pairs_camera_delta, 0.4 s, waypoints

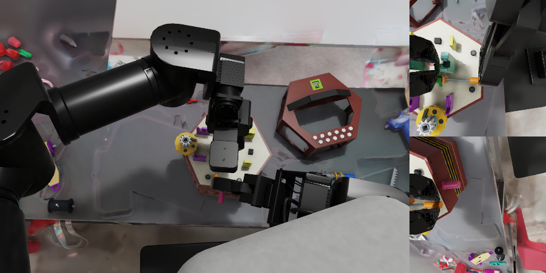R 28 107 770, -60 0 80, -77 -28 -57, 11. L 54 26 781, 6 46 89, -99 -7 10, 10. Camera 914, 0 -31 -95

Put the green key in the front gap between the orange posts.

R: position x=+1 y=-9 z=+2 rotation rx=+0.3 ry=+0.2 rz=+0.3 grip=-11 | L: position x=+0 y=+0 z=+0 rotation rx=-0.1 ry=+0.0 rz=-0.1 grip=-10
